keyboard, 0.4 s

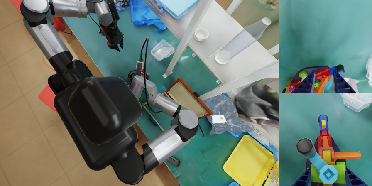R 6 834 320, 7 78 62, 99 -1 -11, 47. L -134 805 495, 14 99 -10, 58 0 82, 28. Camera 1044, 0 97 23, 100 0 0

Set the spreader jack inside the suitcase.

R> d11 s14 x45
